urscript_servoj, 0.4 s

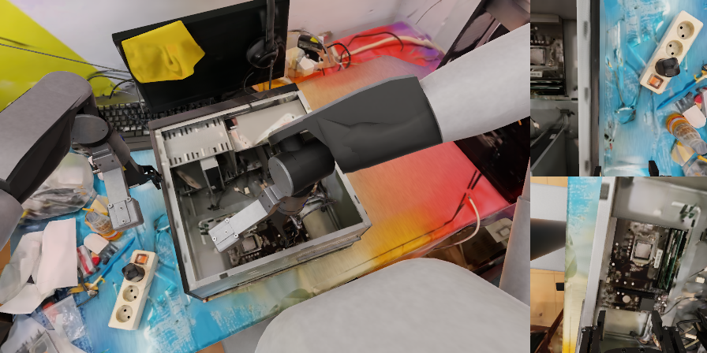R joints 130 22 -126 -118 87 49 26, 287 -29 212, 1 8 -100, 99 11 2, 54. L joints -116 31 131 -73 -5 -57 -62, 482 213 218, -2 1 -100, -1 100 1, 59. Camera 119 68 832, 42 -18 -89, -39 -92 0
servoj([2.2661, 0.3805, -2.2065, -2.0632, 1.5136, 0.8499, 0.4504]) # right
rq_move(59) # right
servoj([-2.0237, 0.5476, 2.2797, -1.2808, -0.0883, -0.9952, -1.0765]) # left
rq_move(40) # left

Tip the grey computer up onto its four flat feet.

servoj([2.2607, 0.2975, -2.1924, -2.0198, 1.4329, 0.8213, 0.4522]) # right
rq_move(58) # right
servoj([-2.0592, 0.6204, 2.2968, -1.3300, -0.1203, -0.9625, -1.1142]) # left
rq_move(37) # left
